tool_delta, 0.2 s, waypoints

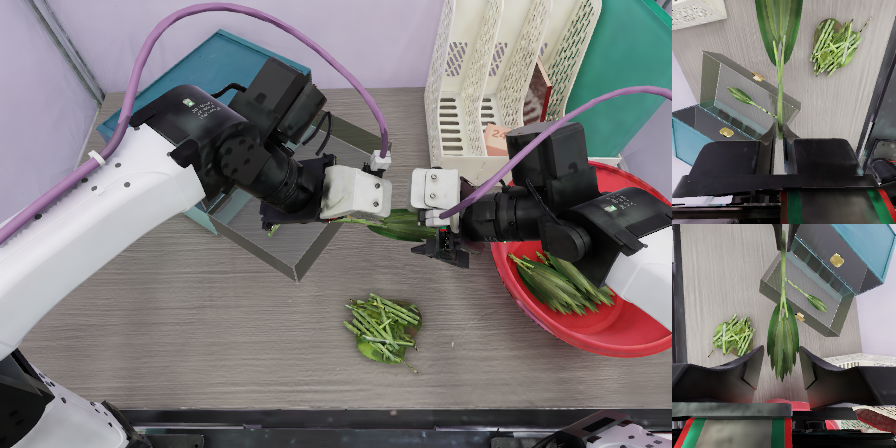R 107 507 288, -79 55 27, 9 -33 94, 58. L -48 493 301, 44 88 18, -10 25 -96, 6. Camera 707, -1 86 50, 100 2 0

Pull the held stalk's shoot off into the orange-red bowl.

R498503502500501500480 L500500500500499499495
